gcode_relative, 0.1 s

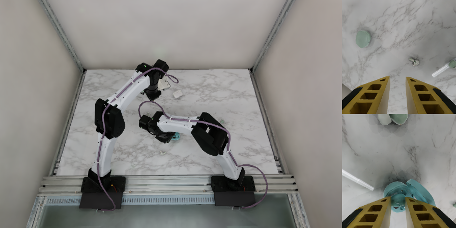R 248 -14 34, 28 -29 -91, 73 -56 40, 19. L 422 90 152, 28 11 -95, -79 -53 -30, 20. Camera -167 -6 951, 51 -1 -86, -1 -100 1

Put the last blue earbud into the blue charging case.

T1 G91 G1 X0.2 Y0.1 Z0.6 A0.0 B0.0 C0.0 S15.0
T2 G91 G1 X0.0 Y0.0 Z0.0 A0.0 B0.0 C0.0 S20.0
